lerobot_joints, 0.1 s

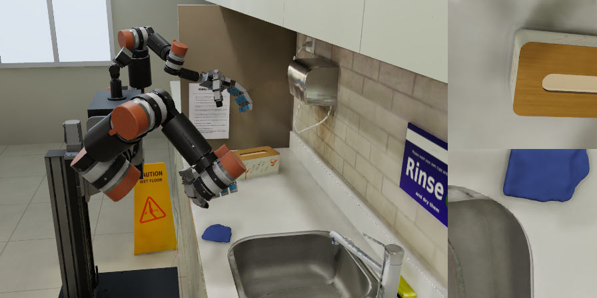R joints 43 55 69 79 -120 -100 23, 316 -432 172, 24 -8 -97, -67 -74 -11, 55, tips -99 -58 140, -111 -129 142, -83 -143 138, -58 -161 136. L joints -91 98 -152 102 -108 -68 51, 453 199 317, -9 -48 -87, 65 63 -42, 145, tips -105 36 147, -157 205 127, -127 221 127, -95 236 126. Camera 173 -1768 840, 13 93 -34, 99 -14 0
{"right_j1.pos": 42.8, "right_j2.pos": 55.0, "right_j3.pos": 68.9, "right_j4.pos": 78.8, "right_j5.pos": -119.6, "right_j6.pos": -100.4, "right_j7.pos": 23.0, "right_grip.pos": 39, "right_thumb_x.pos": -98.9, "right_thumb_y.pos": -58.4, "right_thumb_z.pos": 140.3, "right_index_x.pos": -111.1, "right_index_y.pos": -128.6, "right_index_z.pos": 142.2, "right_middle_x.pos": -82.7, "right_middle_y.pos": -142.5, "right_middle_z.pos": 138.3, "right_ring_x.pos": -57.6, "right_ring_y.pos": -161.2, "right_ring_z.pos": 136.1, "left_j1.pos": -91.0, "left_j2.pos": 98.2, "left_j3.pos": -152.1, "left_j4.pos": 102.0, "left_j5.pos": -107.9, "left_j6.pos": -67.5, "left_j7.pos": 51.5, "left_grip.pos": 100, "left_thumb_x.pos": -105.4, "left_thumb_y.pos": 36.2, "left_thumb_z.pos": 146.9, "left_index_x.pos": -157.1, "left_index_y.pos": 205.0, "left_index_z.pos": 126.7, "left_middle_x.pos": -126.6, "left_middle_y.pos": 221.2, "left_middle_z.pos": 126.5, "left_ring_x.pos": -95.4, "left_ring_y.pos": 236.0, "left_ring_z.pos": 126.0}

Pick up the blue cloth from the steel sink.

{"right_j1.pos": 33.7, "right_j2.pos": 59.2, "right_j3.pos": 73.2, "right_j4.pos": 73.9, "right_j5.pos": -118.1, "right_j6.pos": -100.6, "right_j7.pos": 27.3, "right_grip.pos": 35, "right_thumb_x.pos": -98.8, "right_thumb_y.pos": -59.4, "right_thumb_z.pos": 139.8, "right_index_x.pos": -109.2, "right_index_y.pos": -125.9, "right_index_z.pos": 141.4, "right_middle_x.pos": -81.0, "right_middle_y.pos": -139.8, "right_middle_z.pos": 137.4, "right_ring_x.pos": -56.0, "right_ring_y.pos": -158.5, "right_ring_z.pos": 135.2, "left_j1.pos": -87.1, "left_j2.pos": 104.3, "left_j3.pos": -151.5, "left_j4.pos": 97.7, "left_j5.pos": -101.6, "left_j6.pos": -64.4, "left_j7.pos": 59.2, "left_grip.pos": 100, "left_thumb_x.pos": -105.5, "left_thumb_y.pos": 35.9, "left_thumb_z.pos": 146.9, "left_index_x.pos": -156.9, "left_index_y.pos": 204.7, "left_index_z.pos": 126.9, "left_middle_x.pos": -126.8, "left_middle_y.pos": 221.5, "left_middle_z.pos": 126.3, "left_ring_x.pos": -95.2, "left_ring_y.pos": 235.6, "left_ring_z.pos": 126.2}
